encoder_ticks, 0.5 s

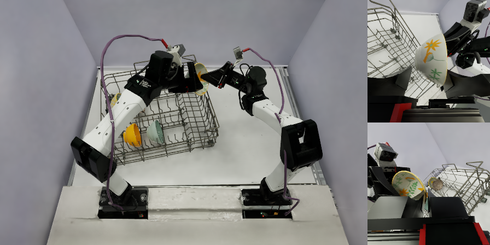R joints 15 96 66 44 -46 48, 406 -38 333, 45 88 17, 74 -25 -63, 5. L joints -34 92 99 -37 11 -30, 354 16 337, 61 -63 -49, -37 -77 52, 82. Camera -172 46 966, 50 0 -87, -1 -100 0
2224,3140,2795,2544,1529,2594,5,1666,3093,3176,1622,2174,1701,82

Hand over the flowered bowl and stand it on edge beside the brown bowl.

2224,3141,2793,2546,1530,2592,0,1667,3094,3177,1644,2177,1694,82
